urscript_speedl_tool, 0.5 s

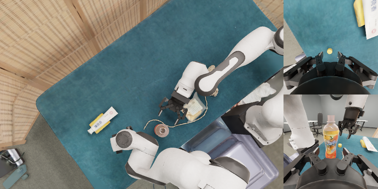R 129 1329 36, -46 30 -84, -88 0 48, 85. L -42 1346 -71, 9 99 -6, -28 8 96, 55. Camera 1444, 0 99 12, 100 0 0

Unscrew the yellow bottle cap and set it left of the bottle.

speedl(in_tool([-0.001, -0.001, -0.032, 0.00, 0.00, 0.00]), a=5) # right
rq_move(1) # right
speedl(in_tool([0.002, 0.001, -0.017, 0.00, 0.00, 0.00]), a=5) # left
rq_move(91) # left
